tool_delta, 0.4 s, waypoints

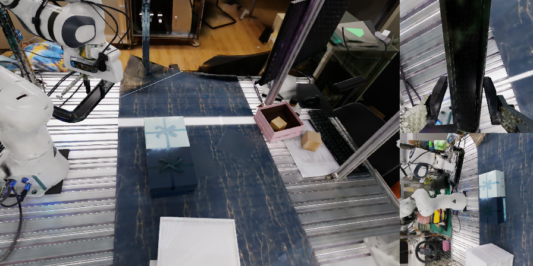R -286 640 710, -6 99 -14, 96 2 -27, 46. Camera 773, 12 74 66, 99 -15 0

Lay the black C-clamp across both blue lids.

R464670505494499475454
